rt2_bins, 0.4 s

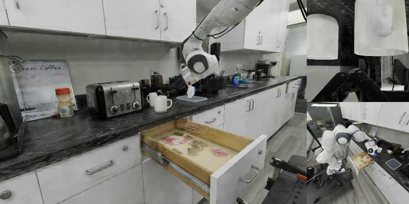R 759 -84 113, 76 44 -47, -49 87 0, 48. Camera 88 477 248, 78 -59 -21, -61 -79 -5

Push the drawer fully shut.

0 98 122 144 127 141 126 116
